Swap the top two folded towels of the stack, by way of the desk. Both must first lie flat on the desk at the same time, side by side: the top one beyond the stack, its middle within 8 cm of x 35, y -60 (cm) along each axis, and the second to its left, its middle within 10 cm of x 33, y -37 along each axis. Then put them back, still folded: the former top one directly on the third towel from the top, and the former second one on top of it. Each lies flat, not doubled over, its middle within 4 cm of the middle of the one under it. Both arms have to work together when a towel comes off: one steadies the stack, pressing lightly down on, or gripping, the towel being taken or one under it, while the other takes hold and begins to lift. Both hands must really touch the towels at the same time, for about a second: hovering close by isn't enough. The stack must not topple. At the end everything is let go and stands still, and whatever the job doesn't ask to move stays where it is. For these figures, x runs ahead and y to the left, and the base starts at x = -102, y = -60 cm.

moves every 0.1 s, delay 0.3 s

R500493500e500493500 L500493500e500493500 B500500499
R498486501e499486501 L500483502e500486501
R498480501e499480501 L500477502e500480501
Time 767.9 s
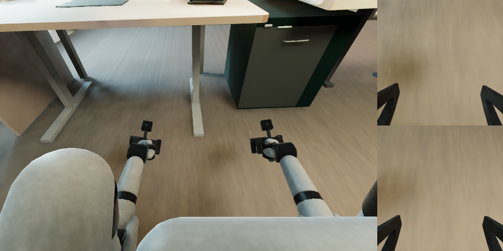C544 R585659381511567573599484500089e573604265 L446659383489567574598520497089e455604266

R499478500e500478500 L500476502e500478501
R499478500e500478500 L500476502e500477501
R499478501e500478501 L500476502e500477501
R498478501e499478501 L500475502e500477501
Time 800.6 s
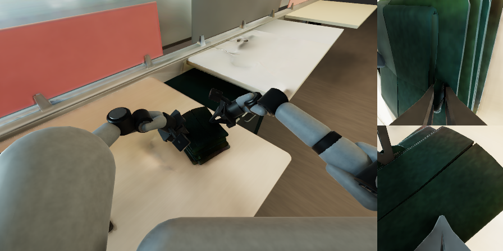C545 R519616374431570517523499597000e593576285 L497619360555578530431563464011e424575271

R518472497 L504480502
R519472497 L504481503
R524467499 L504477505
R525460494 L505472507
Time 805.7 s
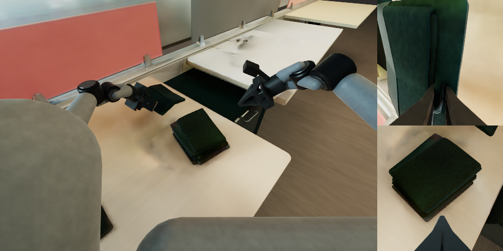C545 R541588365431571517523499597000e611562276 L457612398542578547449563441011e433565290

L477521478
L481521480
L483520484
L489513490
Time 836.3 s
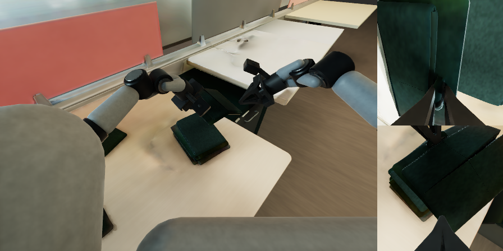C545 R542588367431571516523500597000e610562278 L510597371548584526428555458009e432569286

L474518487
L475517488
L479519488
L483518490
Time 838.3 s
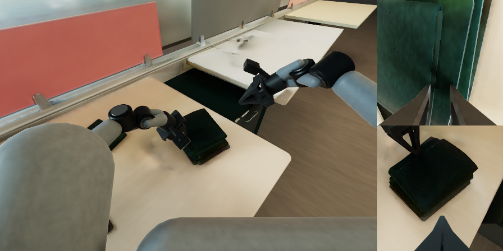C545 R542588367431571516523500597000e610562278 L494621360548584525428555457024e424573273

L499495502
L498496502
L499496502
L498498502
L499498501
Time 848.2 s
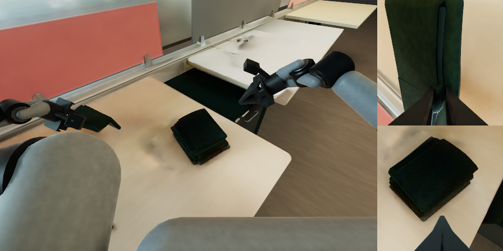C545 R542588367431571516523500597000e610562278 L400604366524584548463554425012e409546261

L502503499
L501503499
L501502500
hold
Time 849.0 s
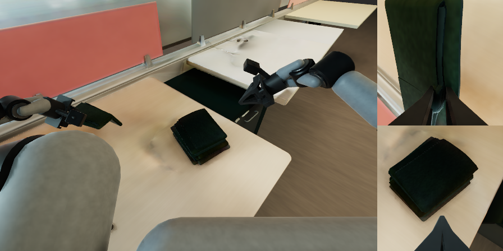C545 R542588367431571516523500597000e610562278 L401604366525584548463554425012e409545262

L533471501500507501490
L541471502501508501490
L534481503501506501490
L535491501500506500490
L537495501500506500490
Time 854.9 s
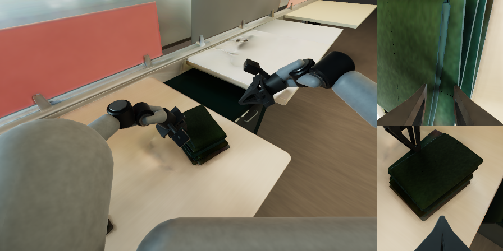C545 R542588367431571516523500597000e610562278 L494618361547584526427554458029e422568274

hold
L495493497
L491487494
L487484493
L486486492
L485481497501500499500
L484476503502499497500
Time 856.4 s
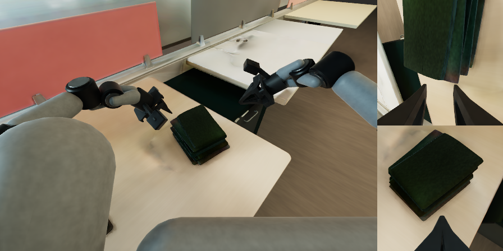C545 R542588367431571516523500597000e610562278 L480595361555578530432562462029e413553269

L500502499
L499502499
L500502500
hold
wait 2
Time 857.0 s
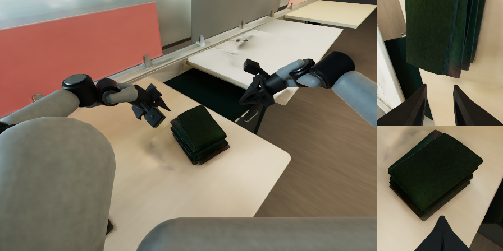C545 R542588367431571516523500597000e610562278 L479594361555578531432563462029e413551269

hold
hold
hold
hold
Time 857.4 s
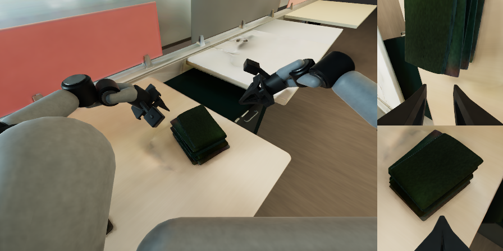C545 R542588367431571516523500597000e610562278 L479594361554578531432563462029e413551269

hold
hold
hold
hold
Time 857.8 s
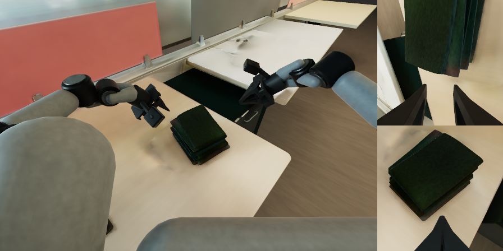C545 R542588367431571516523500597000e610562278 L479594361554578531432563462029e413551269

hold
hold
hold
hold
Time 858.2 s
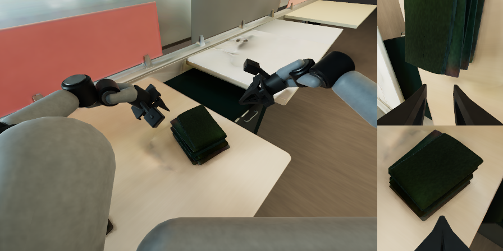C545 R542588367431571516523500597000e610562278 L479594361554578531432563462029e413551269

done
